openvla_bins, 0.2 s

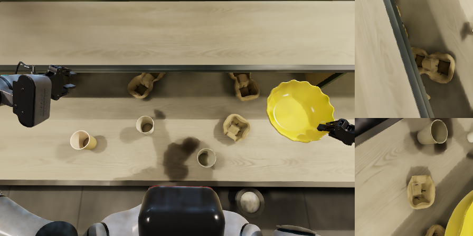R 422 31 551, -42 -14 90, -67 -62 -41, 6. L -304 -106 539, 23 -29 93, -30 89 35, 32. Camera 858, -1 -29 -96

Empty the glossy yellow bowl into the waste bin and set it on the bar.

110 87 125 129 128 147 0 128 128 128 128 128 128 126
